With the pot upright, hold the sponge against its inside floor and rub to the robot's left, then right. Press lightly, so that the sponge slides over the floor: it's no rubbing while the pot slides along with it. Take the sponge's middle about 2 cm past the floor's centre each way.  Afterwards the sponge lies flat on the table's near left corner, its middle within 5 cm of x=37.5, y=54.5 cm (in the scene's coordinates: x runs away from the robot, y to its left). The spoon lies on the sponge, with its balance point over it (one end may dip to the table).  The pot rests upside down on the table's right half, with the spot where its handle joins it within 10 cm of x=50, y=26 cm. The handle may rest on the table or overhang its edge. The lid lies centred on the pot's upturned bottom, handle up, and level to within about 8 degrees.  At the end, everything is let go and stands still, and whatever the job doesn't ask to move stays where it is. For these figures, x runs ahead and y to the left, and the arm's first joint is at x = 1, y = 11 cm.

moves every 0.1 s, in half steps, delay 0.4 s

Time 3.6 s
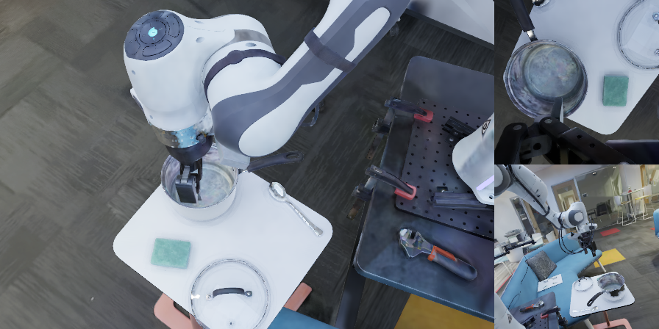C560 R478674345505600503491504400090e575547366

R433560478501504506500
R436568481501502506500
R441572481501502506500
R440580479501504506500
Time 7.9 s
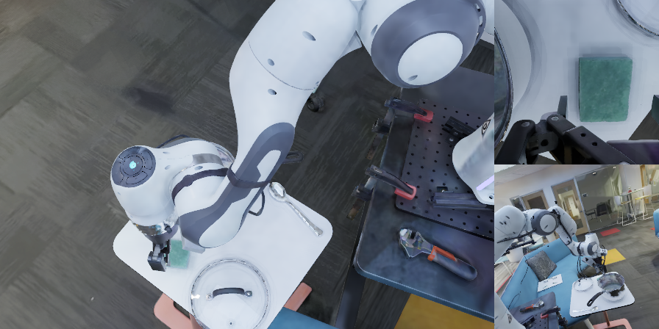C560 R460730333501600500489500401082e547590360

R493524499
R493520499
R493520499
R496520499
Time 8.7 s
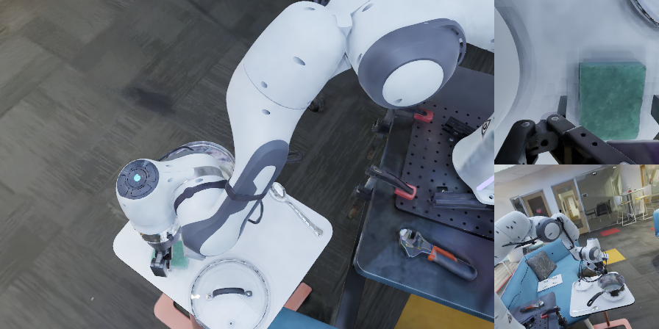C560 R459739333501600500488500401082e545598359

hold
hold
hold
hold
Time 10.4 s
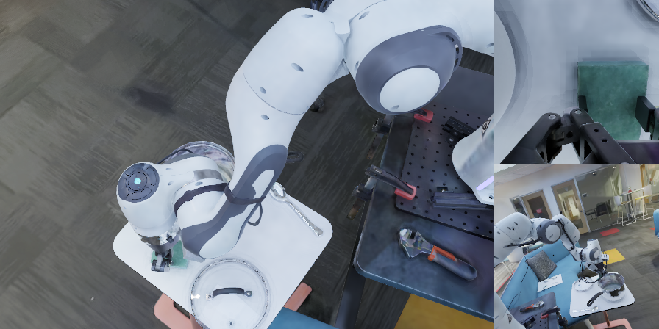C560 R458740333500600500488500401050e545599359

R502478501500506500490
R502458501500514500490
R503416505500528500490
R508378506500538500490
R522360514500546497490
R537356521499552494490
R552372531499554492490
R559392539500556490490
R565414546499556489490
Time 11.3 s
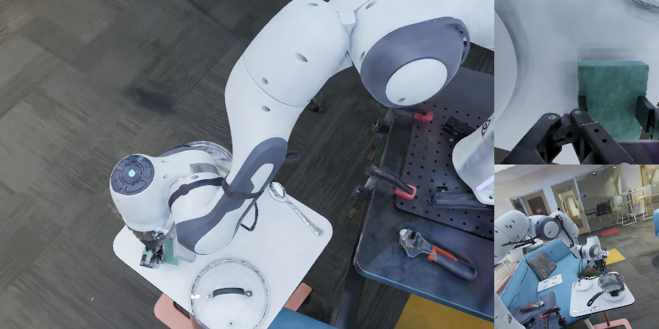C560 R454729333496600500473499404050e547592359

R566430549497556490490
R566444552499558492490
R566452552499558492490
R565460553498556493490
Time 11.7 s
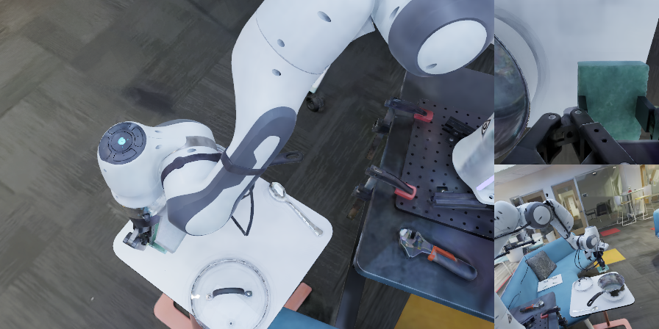C560 R455713338496600500448498414050e551579359

R563466552497556495490
R562474554497556495490
R560478557495558496490
R560484557497558498490
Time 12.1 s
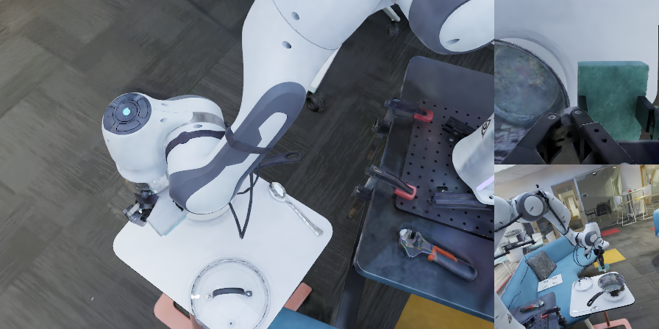C560 R459707346498600501426499432050e554572360

R558488559497556498490
R558490556496554499490
R554490548496550499490
R548490535496542499490
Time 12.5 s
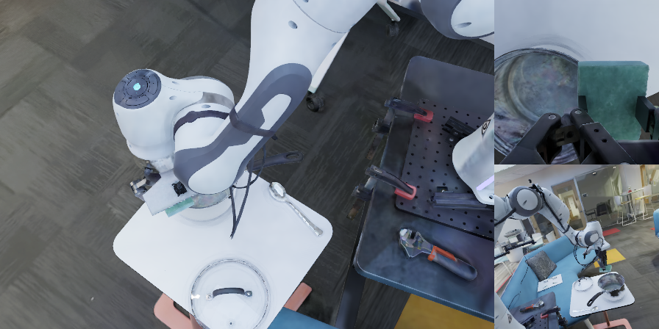C560 R463705356499600502410500456050e556568361

R545490527496536499490
R542488521494530498490
R540488517494526498490
R537488514496522499490
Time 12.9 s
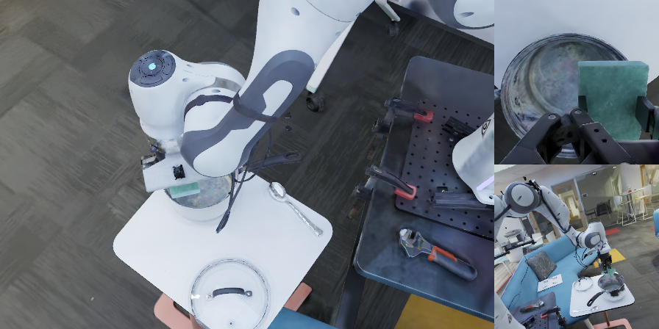C560 R467706365499600502402500479050e558565362

R534488512496520499490
R535490510496520499490
R534490509494520498490
R534490509494518498490
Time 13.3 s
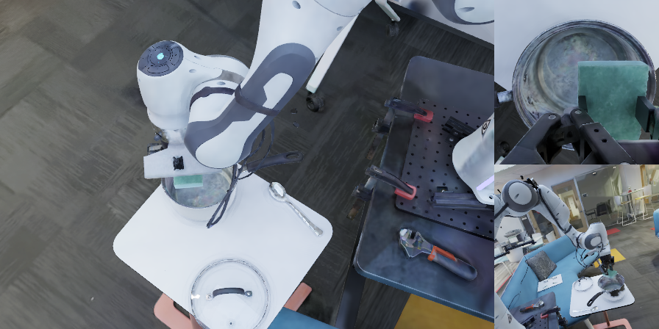C560 R470706370499600502400500491050e558564363

R530488503496514499490
R528488497496510499490
R526488493496506499490
R527488491494504498490
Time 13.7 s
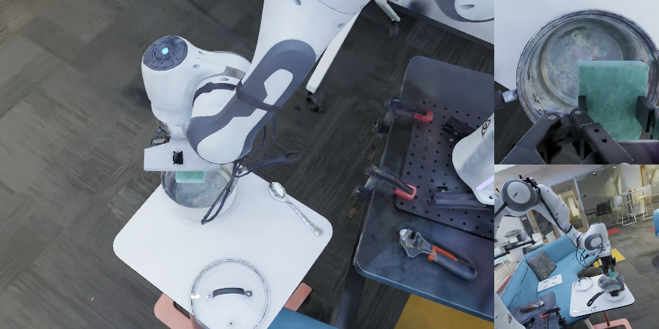C560 R471707372500600502400500499050e559564363

R527488491494504498490
R527488491494504498490
R522488492
R516490492
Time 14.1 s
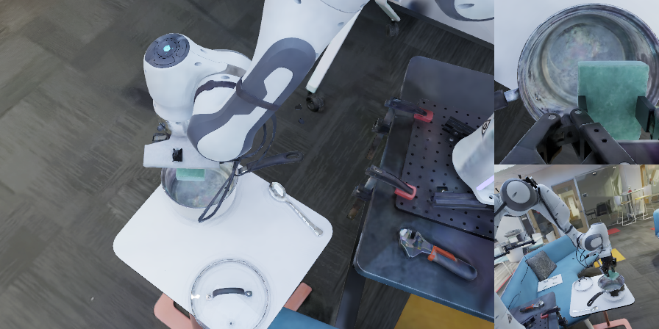C560 R471707373499600502400499502050e559563364

R509494495
R504498495
hold
R497504500
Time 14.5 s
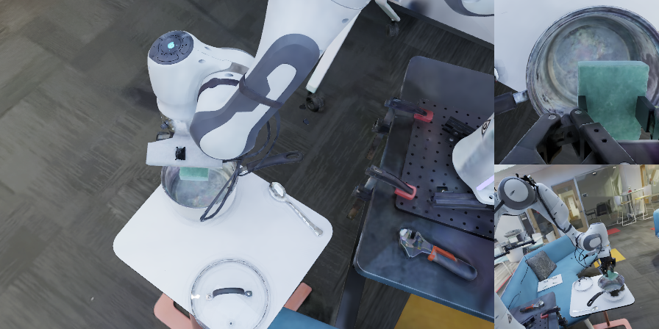C560 R474705373500600501400500504050e560562364

R496504502
R496504505
R495504503
R496504502
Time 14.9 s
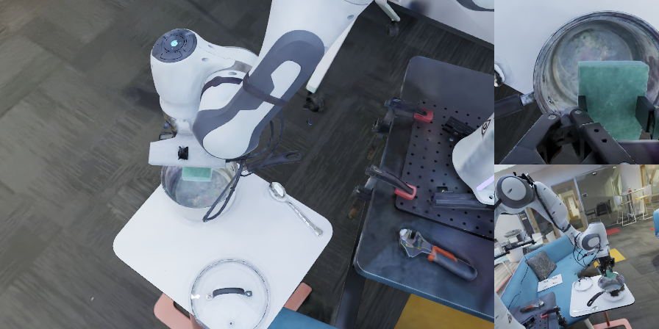C560 R475704372500600500400500504050e561561364

R496504499
R496504499
R496504499
R494504501
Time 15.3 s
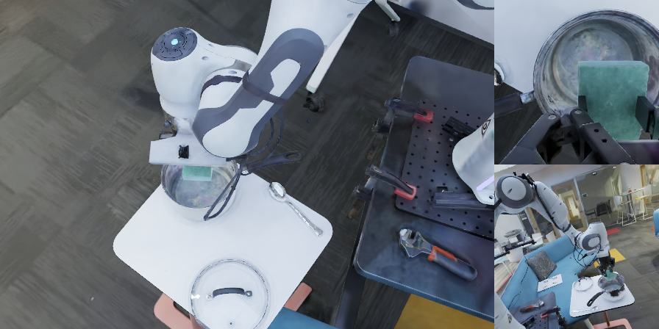C560 R475705372500600500400500504050e561561364

R494504501
R494504501
R494504501
R494504501
R497502500
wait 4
R499520504
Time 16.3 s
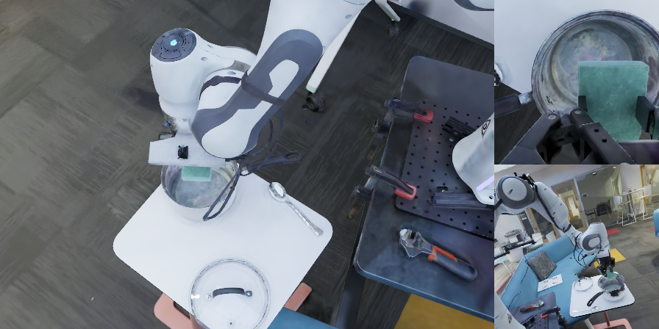C560 R474705372500600500400500503050e560562364

R498542509
R498570509
R498592509
R497602508
R493576505
R492572501
R488566499
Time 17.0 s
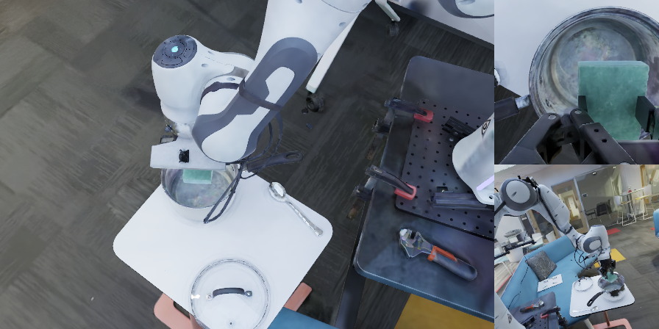C560 R475712373501600500400501504050e558565364

R488562499
R491560498
R493542499
R493534499
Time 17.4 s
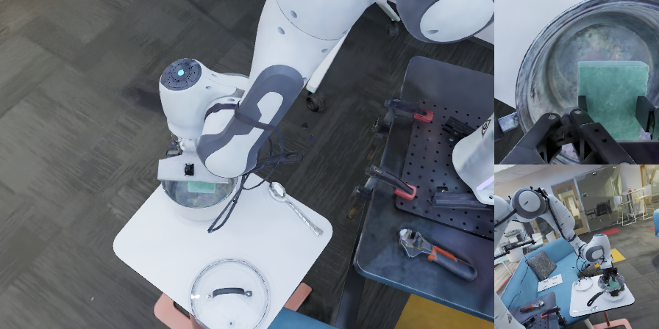C560 R475724373501600500400501504050e553574364

R491528498
R491524498
R493524499
R493518499
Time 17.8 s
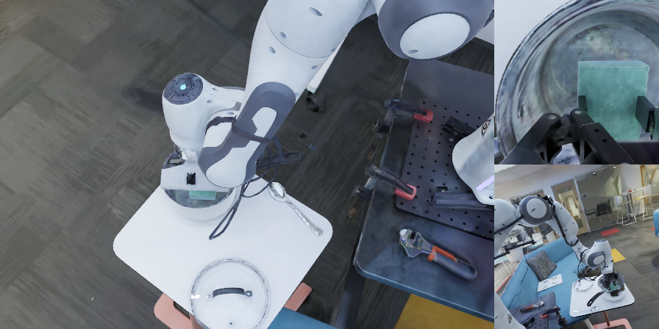C560 R475732373501600500400501504050e550580364

R494516501
R496516499
R496518499
R496518499
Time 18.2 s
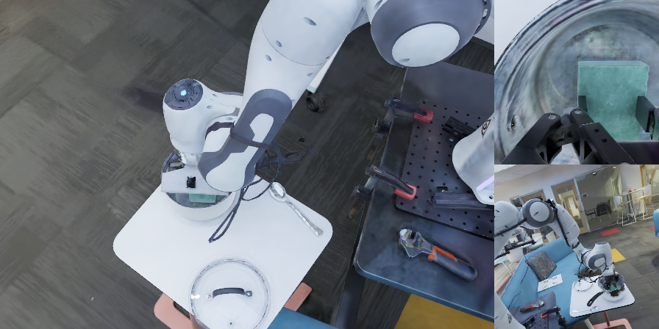C560 R475736373501600500400501504050e549582365

R496514499
R494508498
R494502498
R496500499
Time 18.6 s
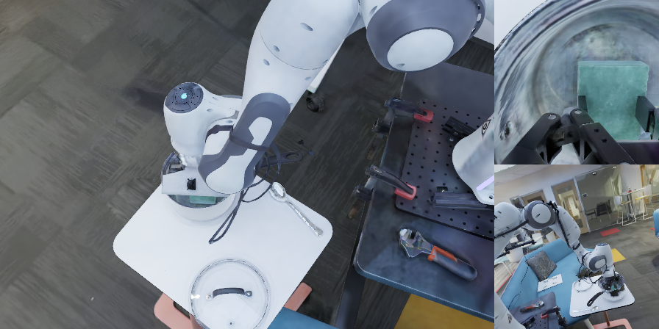C560 R475738374501600500400501504050e548584365

hold
R497500490
R496500482
R499502476
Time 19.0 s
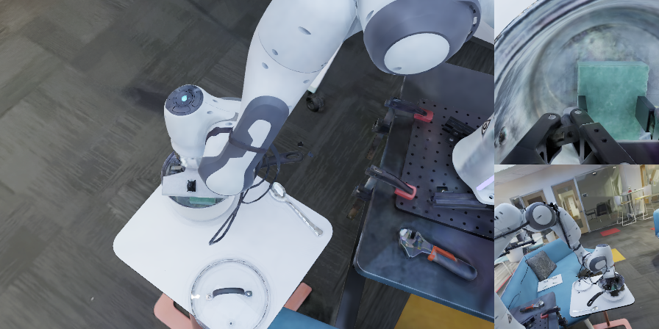C560 R475739374501600500400501504050e548585365

R498506473
R499506479
R499508479
R499508479
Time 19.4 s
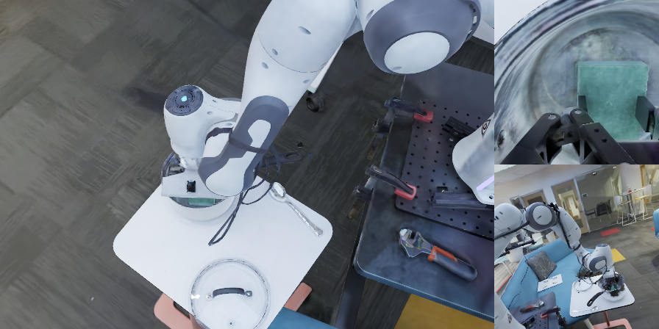C560 R474739372500600499400500503050e548586365

R499508479
R500506477
R500506477
R500504477
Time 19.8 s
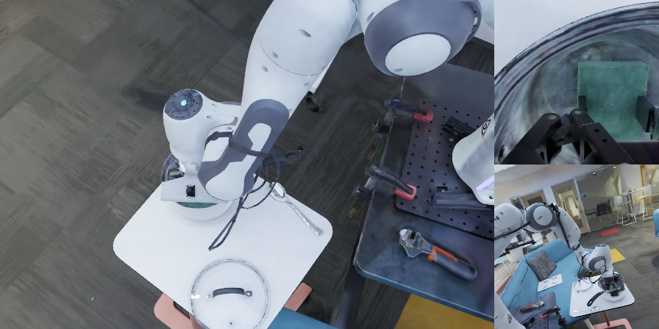C560 R474739369500600499400500503050e548586364

R501504483
R503506487
R502506491
R501506493504504501490
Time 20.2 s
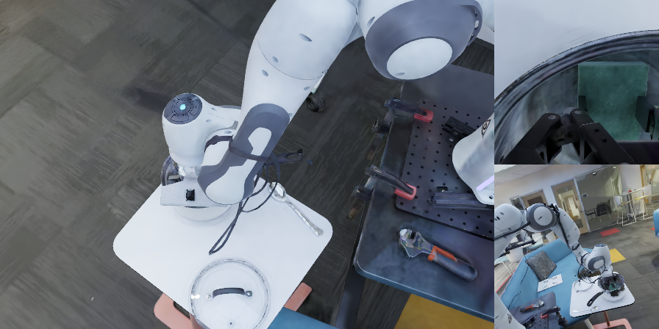C560 R474739367500600498400500502050e548586363

R502506494504504501490
R502506494504504501490
R501504496
R502504497
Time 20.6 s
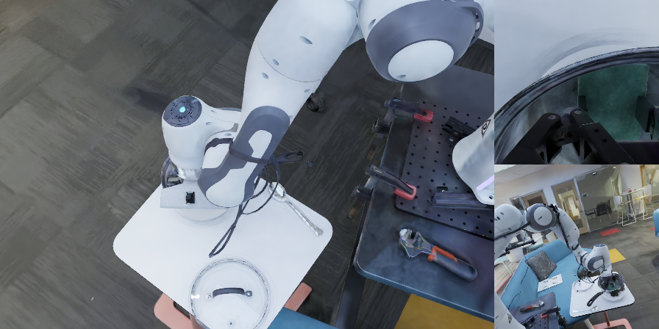C560 R474739366500600498400500501050e548586362

R504502498
R504502501
R500500500
hold
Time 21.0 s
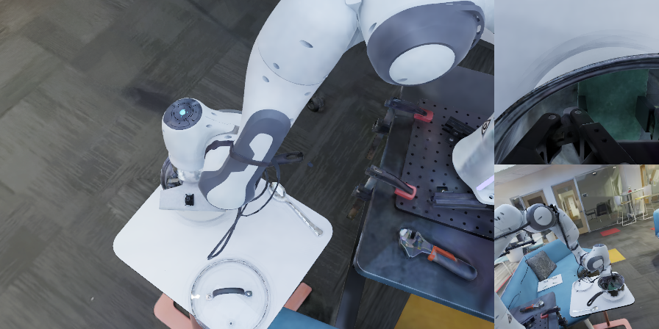C560 R473739365500600500400500503050e548586361

hold
hold
hold
hold
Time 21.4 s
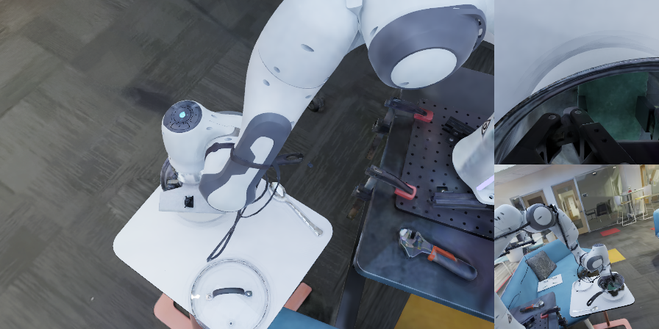C560 R473739365500600500400500503050e548586361

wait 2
R501500508
R500500516
R503500522
R502500530
R503498538
R504498544
R504498547
R504498547
R505498545
R505496545
R506496538
R506494538
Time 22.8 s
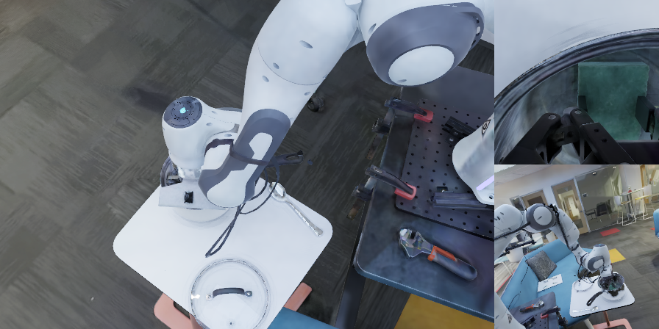C560 R473739369500600500400500505050e548586362

R507494536
R507494533
R507494533
R507494536
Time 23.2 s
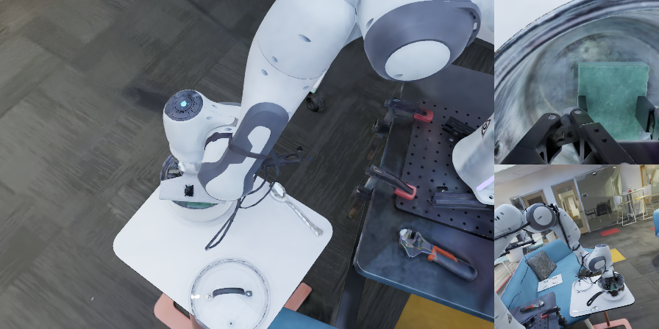C560 R473739372500600501400500506050e548586363

R507494533
R506492528
R506492522
R506494518
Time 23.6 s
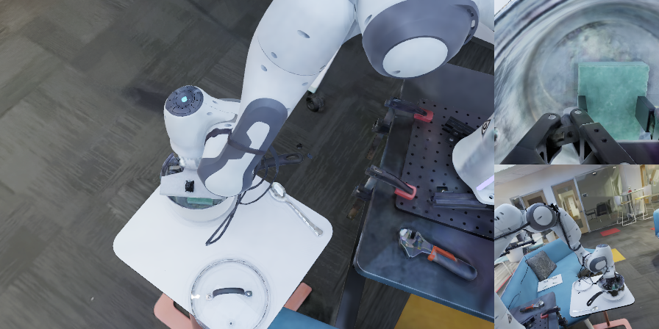C560 R473739374500600501400500506050e548586365

R506494515
R506494515
R506494515
R505494509
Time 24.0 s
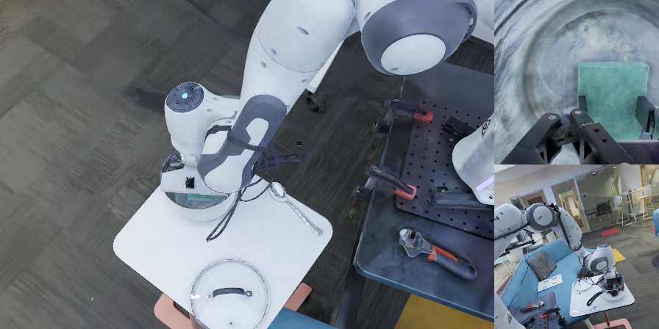C560 R474739376500600501400500506050e548586366

R506494505
R506494499
R504494495
R500500500
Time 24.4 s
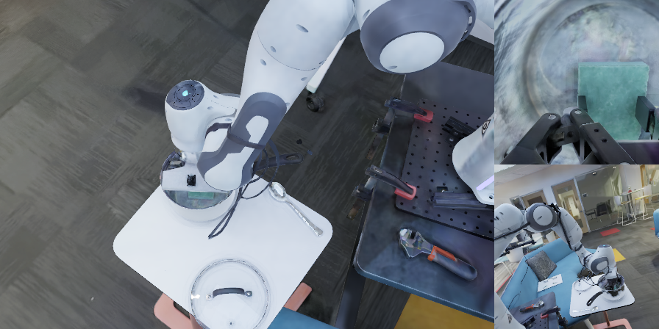C560 R474739378500600501400500503050e548586366

hold
hold
hold
hold
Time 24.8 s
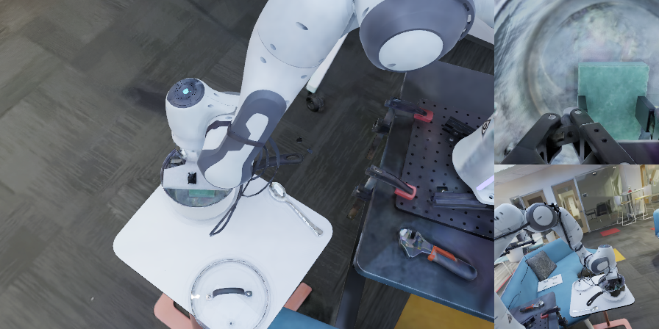C560 R474739378500600501400500503050e548586367

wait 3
R501480493
R500462487
R501420476
R502384468501502498490
R506350467
R512332471
R511334460501500496490
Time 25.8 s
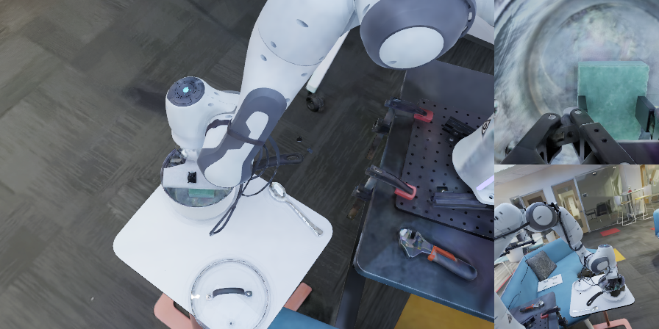C560 R473737378499600500400499503050e549583367

R509344446502496494490
R500394426504492495490
R492438413504488495490
R486476405505486497490
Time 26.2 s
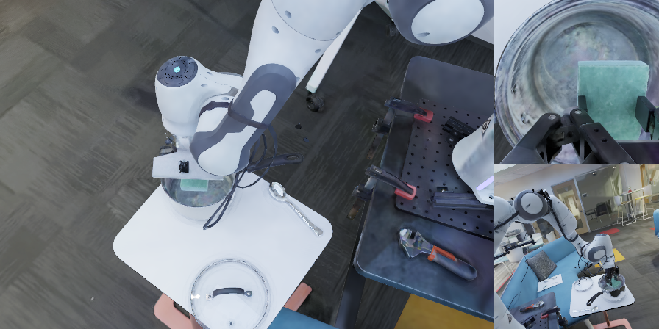C560 R471716374498600499400498501050e554571365

R489496430502490497490
R479502430502490497490
R467504426502488497490
R456506414502486497490
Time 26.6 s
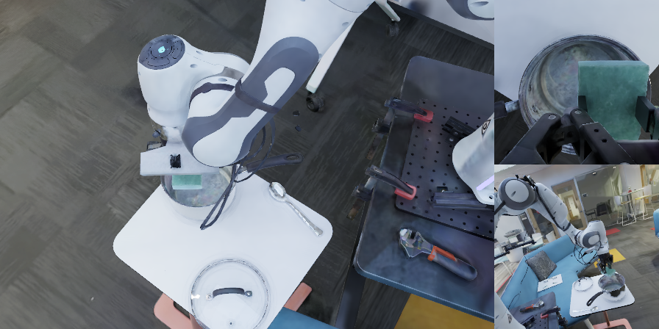C560 R470703363499600499400499492050e560562361

R460508428502490497490
R460524425503490500490
R458538424503488500490
R454548416502486497490
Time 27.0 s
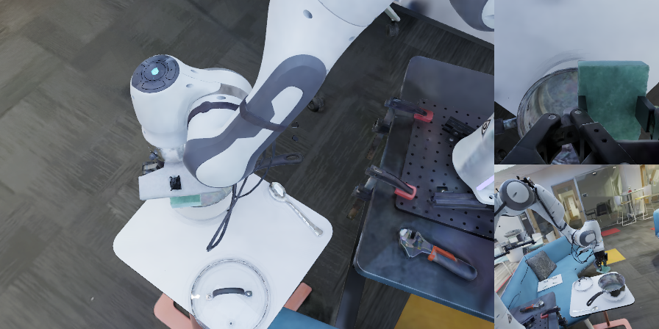C560 R468702352500600499401499484050e560563357

R461540434502490497490
R465558447502494497490
R468576460503496500490
R470592464503496500490
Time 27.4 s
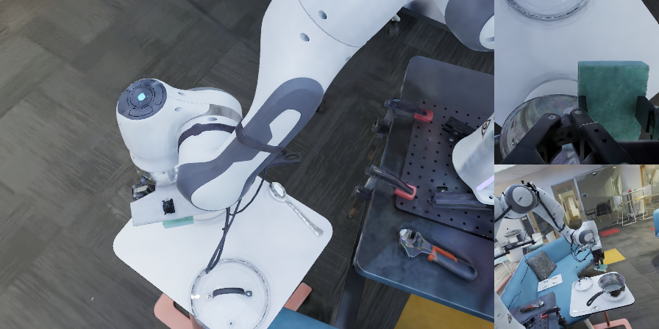C560 R465704342499600499403499477050e558567354

R473576469
R471582472
R472584478
R472586481
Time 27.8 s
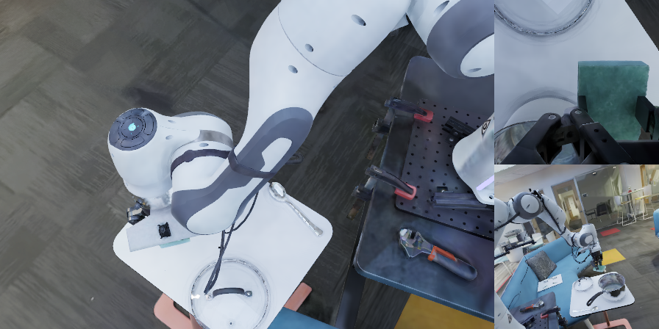C560 R463712337501600500404501473050e554574351

R474578482
R475570480
R475560480
R475550480
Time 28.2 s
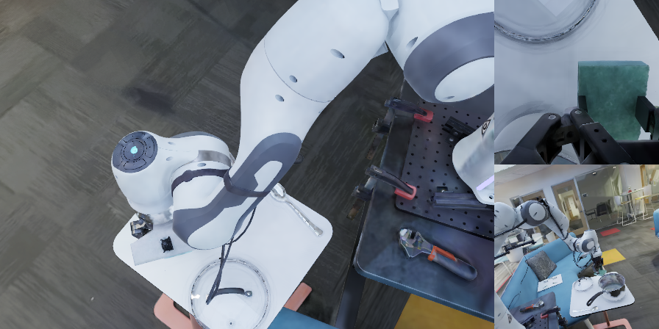C560 R463723336502600500404502472050e551582350

R475544480
R478538480
R478528480
R479526481
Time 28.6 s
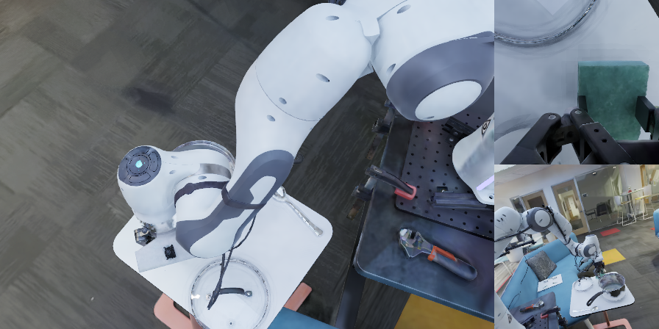C560 R462732336502600500404502472050e549589349

R479526481
R482528481
R482532481
R484528482
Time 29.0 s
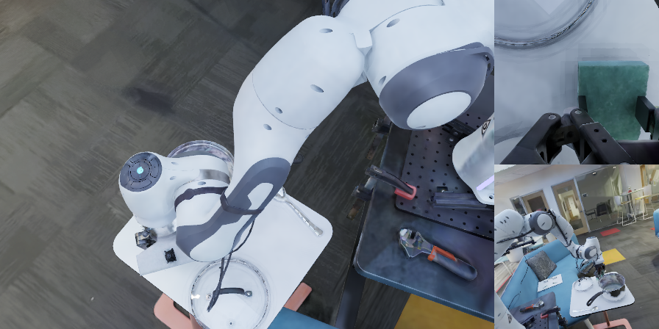C560 R462735335502600500404502472050e548592349

R484522482
R482516481
R482512481
R484510482
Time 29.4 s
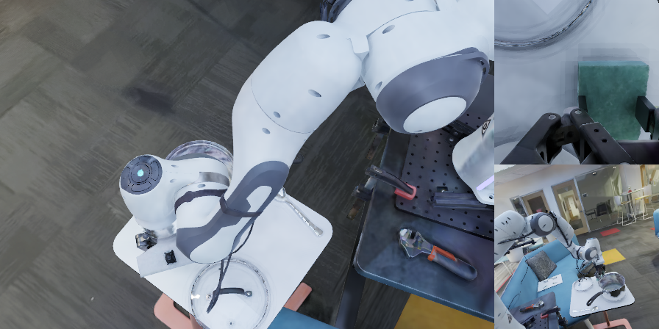C560 R462737335502600500404502472050e548594349

R484512482
R487512485
R490510490
R494506495
